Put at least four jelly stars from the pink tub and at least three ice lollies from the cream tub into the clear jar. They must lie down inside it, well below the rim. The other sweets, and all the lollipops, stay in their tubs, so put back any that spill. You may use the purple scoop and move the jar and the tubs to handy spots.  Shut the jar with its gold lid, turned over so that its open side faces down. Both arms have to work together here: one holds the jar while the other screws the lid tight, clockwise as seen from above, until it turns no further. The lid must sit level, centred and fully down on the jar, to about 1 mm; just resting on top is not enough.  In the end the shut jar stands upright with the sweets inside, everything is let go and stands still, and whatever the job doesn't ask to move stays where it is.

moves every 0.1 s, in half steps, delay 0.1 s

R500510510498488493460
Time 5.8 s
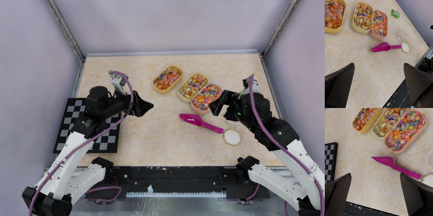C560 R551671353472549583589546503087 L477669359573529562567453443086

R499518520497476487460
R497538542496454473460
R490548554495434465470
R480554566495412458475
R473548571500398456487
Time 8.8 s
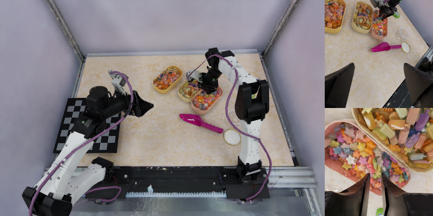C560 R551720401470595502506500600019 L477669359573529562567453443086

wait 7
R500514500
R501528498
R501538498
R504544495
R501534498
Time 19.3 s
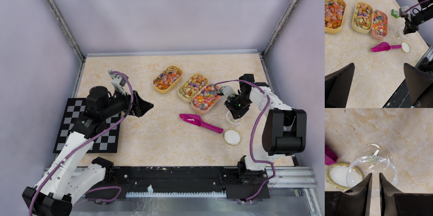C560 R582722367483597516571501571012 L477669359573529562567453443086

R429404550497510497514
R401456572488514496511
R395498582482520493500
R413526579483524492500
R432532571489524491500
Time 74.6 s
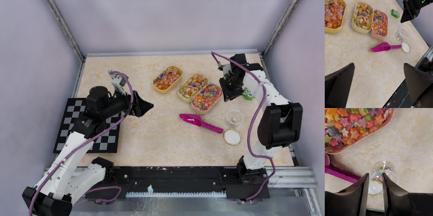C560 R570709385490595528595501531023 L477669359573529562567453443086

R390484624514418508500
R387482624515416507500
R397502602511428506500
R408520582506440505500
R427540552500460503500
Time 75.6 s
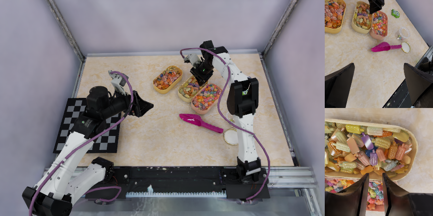C560 R544723418471593521563502577023 L477669359573529562567453443086

R477478512508494506500
R477478510506494505500
R479486504505496504500
R480486502505496504500
R482486503505496504500
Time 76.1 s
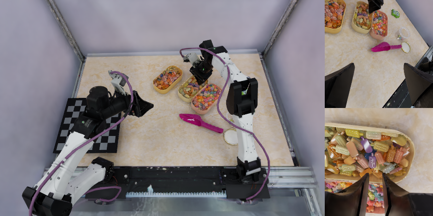C560 R543722419471593522563501578023 L477669359573529562567453443086

R485486503
R491488505
R498488506
R501490506
R502492504
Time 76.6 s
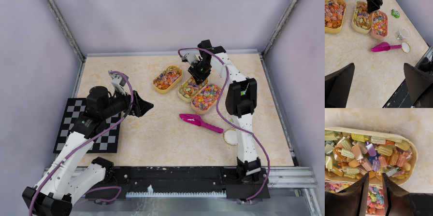C560 R541721419469592523561501579023 L477669359573529562567453443086

R503494503
R503496503
R503496500
R503496500
R503496500
R503496500
R503496500
R503496500
R503496500
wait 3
R500508500
R497520500
R496528502
R497532500
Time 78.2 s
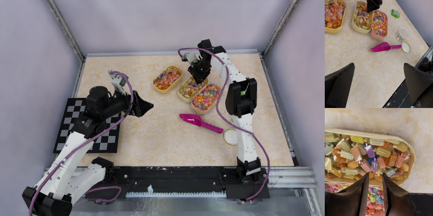C560 R540721420468592524561500579023 L477669359573529562567453443086

R498526499
R498520499
R500518497
R499518494
R501518493
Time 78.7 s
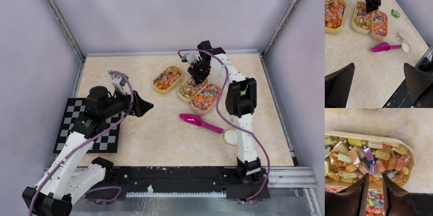C560 R540723421468591525561500579023 L477669359573529562567453443086

R501518493
R501514493
R500508497
R500506497
R500506497
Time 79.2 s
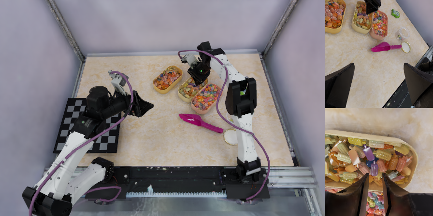C560 R540724421468592524561500579023 L477669359573529562567453443086

R500506497
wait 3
R500506500
R498512499
R498516499
R498518499
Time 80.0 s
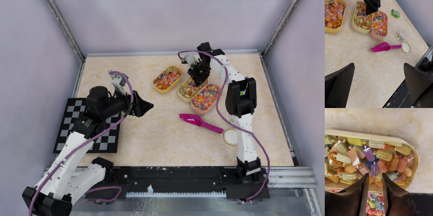C560 R540726420468592524561501579023 L477669359573529562567453443086

R497516500
R496516502
R497516503
R497514503
R497510503
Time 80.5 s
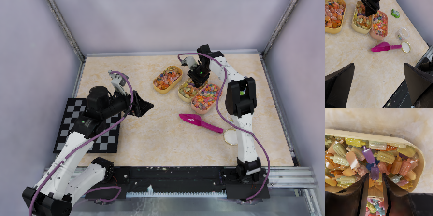C560 R540729420468592523561501579023 L477669359573529562567453443086

R497510500
R497506500
R497504500
R498506499
R498506499
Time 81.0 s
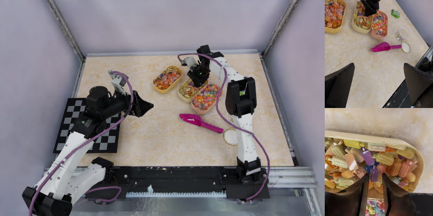C560 R540729420468592524561500579023 L477669359573529562567453443086

R498506499
R498504499
R500504497
R501504498
R501506498
R501504498
R501504498
R501504498498502499494
R501504498498502499494
R501504498498500499488
R501504498498500499490
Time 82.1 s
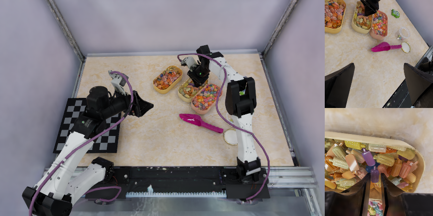C560 R540729420468592524561500579017 L477669359573529562567453443086

R501504498498500499493
R501504498
R501504498
R501504498
R501504498498500499504
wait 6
R500490503502500501500
R499476504504500501500
R498462506507500503500
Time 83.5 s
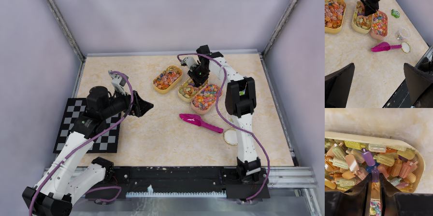C560 R540729420468592524561500579013 L477669359573529562567453443086

R497450507510500503500
R496436512515500504500
R494420513518500507500
R494386513524500509500
R496352515532500511500
R516340490530520511500
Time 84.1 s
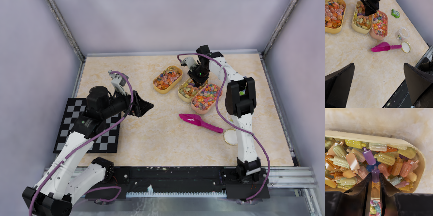C560 R540728420469592524561500579013 L477669359573529562567453443086

R536344465525542510500
R570382420511570506500
R593422400499592504500
R609452390492608501500
R619464391489616501500
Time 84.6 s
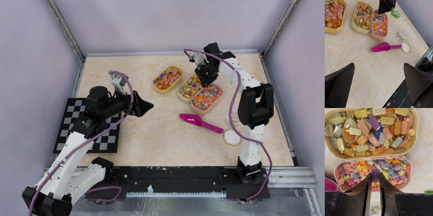C560 R548712405477592532581499559013 L477669359573529562567453443086

R623466391489622501500
R624468381487622500500
R613472383486616499500
R603482385486608499500
R588500397491576498500
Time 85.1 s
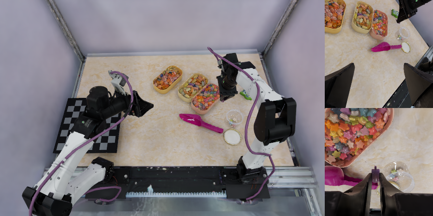C560 R569710383501596527600501496013 L477669359573529562567453443086

R581516403497548497500
R562516427504524498500
R545508454508512499500
R527496489514506498500
R518490507516502500500
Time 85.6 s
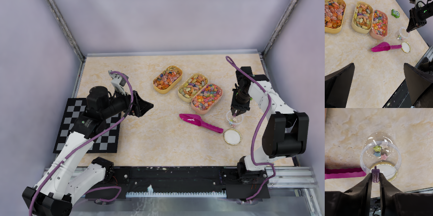C560 R580715366508598517595498469013 L477669359573529562567453443086

R512488510514500498500
R511486509514500498500
R509486508514500498500
R511486506514500498500
R511486506511500499500
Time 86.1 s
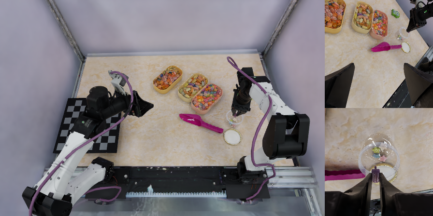C560 R581715366508598519595498469013 L477669359573529562567453443086

R508490506508500499500
R503498505
hold
hold
hold
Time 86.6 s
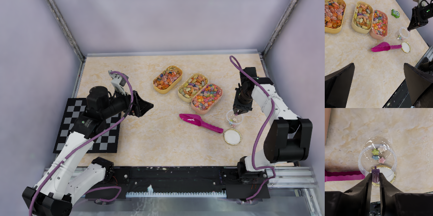C560 R582713367508597524595500468013 L477669359573529562567453443086

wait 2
R501522498
R504544498
R504564498
R502572504
R501566511
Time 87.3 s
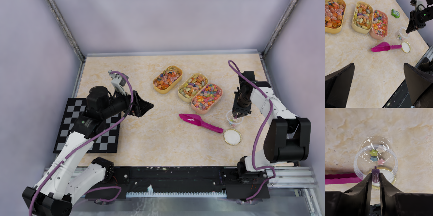C560 R582719365508597522595499469013 L477669359573529562567453443086

R500560516
R502538517
R502520517
R502508514503500500514
R501506508500500500506
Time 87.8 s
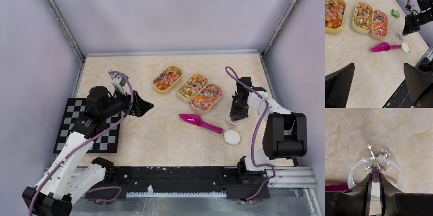C560 R582727366508597524595499469013 L477669359573529562567453443086

R500506503
R502506501
hold
hold
hold
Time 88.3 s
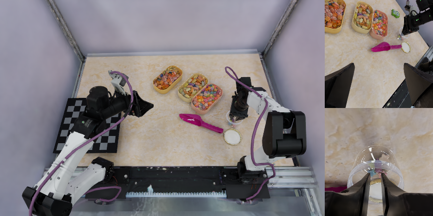C560 R583728366508597523595499469019 L477669359573529562567453443086

R500496503
R499496502
R500496503
R499496504
R499496504
R500496503
R499498502
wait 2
R500468500
R500438500
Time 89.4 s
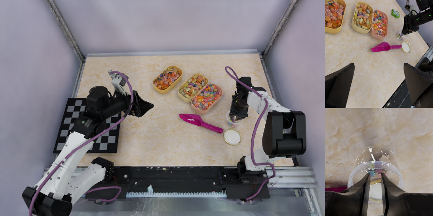C560 R583728366509597523595499469019 L477669359573529562567453443086

R493390505
R485358503500504500500
R445386530501520496500
R406430553500536490500
R371482574497548487500
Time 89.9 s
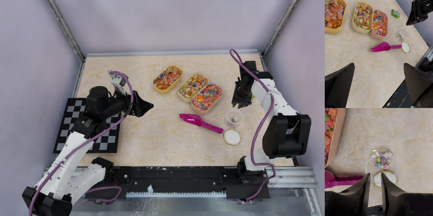C560 R582709374509595528594501467019 L477669359573529562567453443086

R367518585493558487500
R379520593498568483500
R390506599505572481500
R403508589508566481500
R415522570505558481500
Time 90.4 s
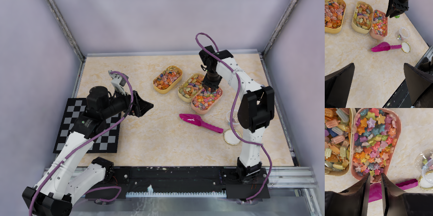C560 R550707399522594527582497443019 L477669359573529562567453443086

R444552537498542483500
R464570520494528485500
R484564500490518487500
R492544501494512488500
R497520497498508490500
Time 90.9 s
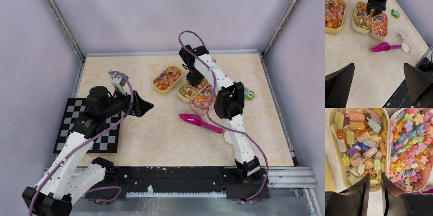C560 R538718411530592523570495429019 L477669359573529562567453443086

R500506490499504492500
R501500486499502492500
R503500487499502492500
R504498485499502492500
R503500484498502493500
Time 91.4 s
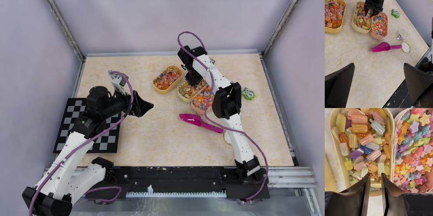C560 R537720412531592523568495427019 L477669359573529562567453443086

R501500486498502493500
R503498487497500495500
R505496491
R505496497
R506496499
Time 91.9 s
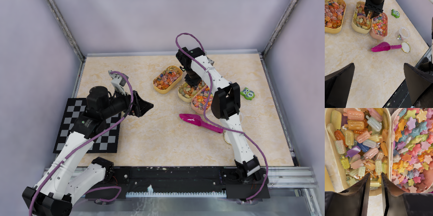C560 R537720410534591522568492427019 L477669359573529562567453443086

R502498501
R502498501
hold
hold
R500496503
R500496503
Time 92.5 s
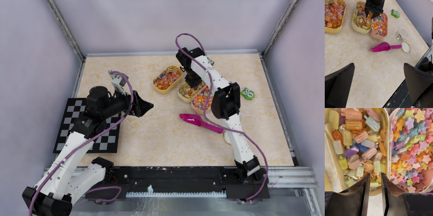C560 R537720410535591522568491427019 L477669359573529562567453443086

R500496503
R500496503
R499496502
R502508501
R504520501
R507524501
R504516511506500502500
R502500517509500505500
R501488518511500506500
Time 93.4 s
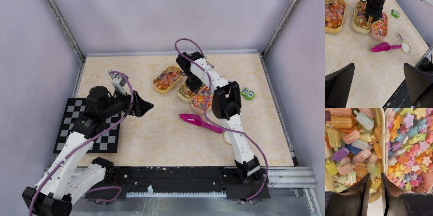C560 R538726407537591518568487428019 L477669359573529562567453443086

R502486517509500505500
R502486514507500503500
R500486513505500504500
R501488511
R501488508
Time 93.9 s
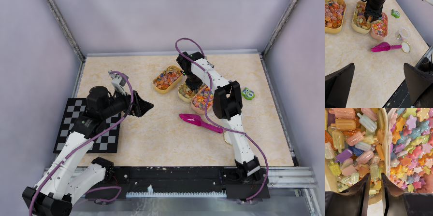C560 R538726408536591520568489427019 L477669359573529562567453443086

R501488508
R497490507
R495490506
R495492503
R496496502
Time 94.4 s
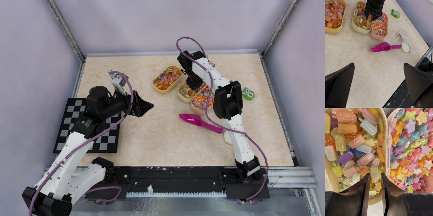C560 R539725409535591521568491427019 L477669359573529562567453443086

hold
R496502499
R498504496
R498504496
R498504496
R498504496
R498504496
R500504497
R498504496
R500504497
R500504497
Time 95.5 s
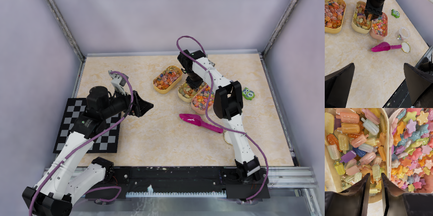C560 R538724410535591522568492427019 L477669359573529562567453443086

R501504498
R500504497
R501504498
R501504498
R501504498
R501504498
R500504497
R501504498
R498506499
R496510499
R496510499
R498508499
R498508499
R498508499
R498508499
R498508499
R498508499
R498508499
R498508499
R498508499
R498508499
R498508499
R498508499
R498514499
R497520497
R496524499
R496522502
R493518505
R495518506
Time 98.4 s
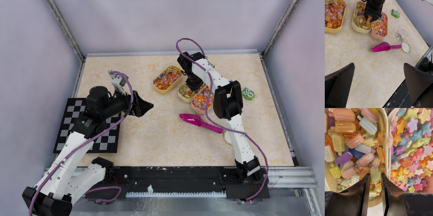C560 R539727409535591520567490427019 L477669359573529562567453443086

R495512506
R495506506
R495504503
R496504505
R496504502
